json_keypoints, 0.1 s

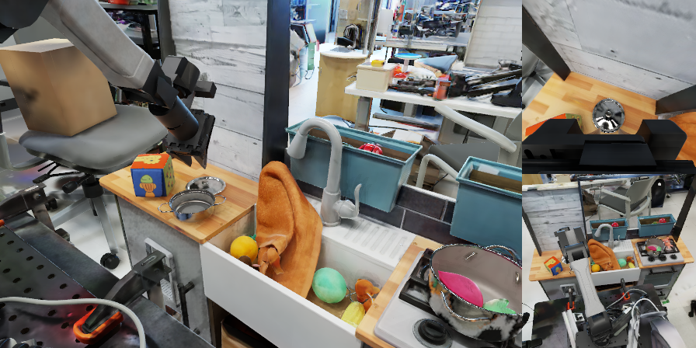R 570 161 244, 63 25 -74, 37 -93 0, 35. Camera 117 -406 599, 68 56 -47, 64 -77 0
{"arm": {"points": [494.5, 131.4, 332.4, 560.1, 186.5, 244.0, 580.3, 135.4, 244.1]}}

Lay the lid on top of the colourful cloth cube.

{"arm": {"points": [503.0, 127.7, 326.2, 566.7, 186.9, 239.1, 589.7, 137.4, 239.5]}}
